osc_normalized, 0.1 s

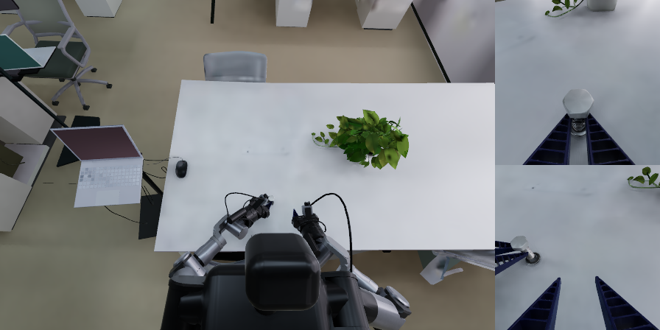R 365 -225 121, 81 13 -57, 16 -99 0, 46. L 436 -92 50, 58 -70 -42, -77 -64 0, 19. Camera 48 51 1256, 45 -2 -89, -2 -100 1

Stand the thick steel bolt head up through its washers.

[0.000, 0.000, 0.000, 0.000, 0.000, 0.000, 0.10, 0.000, -0.001, -0.004, 0.000, 0.000, 0.000, 1.00]
